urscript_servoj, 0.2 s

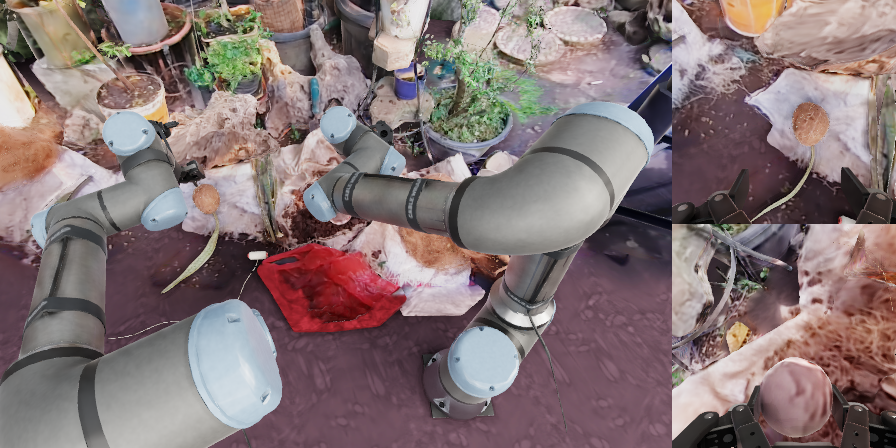R joints -47 -100 -115 -49 62 119, 558 -138 131, 39 -29 -87, -91 -26 -32, 67. L joints -65 -68 -131 -48 88 4, 429 341 223, 37 13 -92, 34 -94 0, 87. Camera -176 -25 942, 56 -2 -83, -4 -100 -1
servoj([-0.8176, -1.7487, -2.0084, -0.8531, 1.0759, 2.0716]) # right
rq_move(59) # right
servoj([-1.1306, -1.1797, -2.2879, -0.8436, 1.5360, 0.0756]) # left
rq_move(0) # left

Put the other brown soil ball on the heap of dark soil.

servoj([-0.6978, -1.7126, -2.1097, -0.7417, 1.0528, 1.6752]) # right
rq_move(175) # right
